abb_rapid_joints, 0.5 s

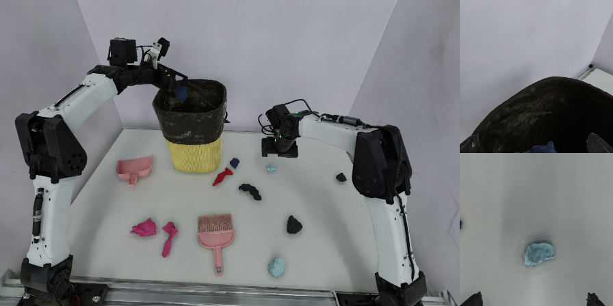R joints 28 127 108 -46 11 25, 483 -177 111, 45 3 -89, 1 -100 -3, 81. L joints -11 128 133 -23 31 8, 602 198 365, 71 -65 -26, -67 -74 1, 93. Camera -161 -12 682, 75 1 -66, 3 -100 2
T_ROB_R: MoveAbsJ [28.3,127.1,108.1,-46.3,11.0,25.4], vmax, fine, tool0;
T_ROB_R: g_MoveTo 80.9;
T_ROB_L: MoveAbsJ [-10.8,128.0,133.1,-22.7,30.5,8.3], vmax, fine, tool0;
T_ROB_L: g_MoveTo 93.3;

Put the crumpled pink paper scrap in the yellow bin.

T_ROB_R: MoveAbsJ [27.1,137.4,108.6,-41.2,10.4,24.1], vmax, fine, tool0;
T_ROB_R: g_MoveTo 82.0;
T_ROB_L: MoveAbsJ [-10.4,121.0,126.4,-27.3,30.8,12.3], vmax, fine, tool0;
T_ROB_L: g_MoveTo 95.7;
